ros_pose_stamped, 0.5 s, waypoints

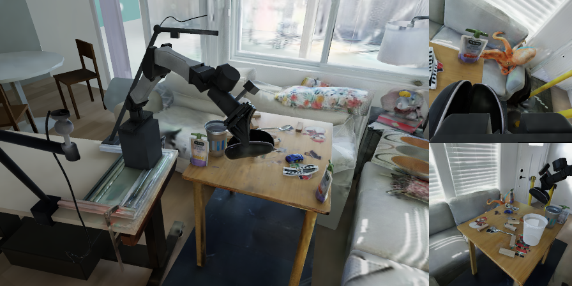R 572 -300 175, 79 -32 -53, -6 -89 45, 5. Camera 687 -1005 629, -25 81 -54, 96 29 0
pose: {position: {x: 0.5716, y: -0.3000, z: 0.1752}, orientation: {x: 0.871, y: 0.077, z: 0.432, w: 0.222}}
gripper: {position: 0.0050}

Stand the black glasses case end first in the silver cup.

pose: {position: {x: 0.5583, y: -0.2945, z: 0.2052}, orientation: {x: 0.861, y: -0.117, z: 0.490, w: 0.069}}
gripper: {position: 0.0000}
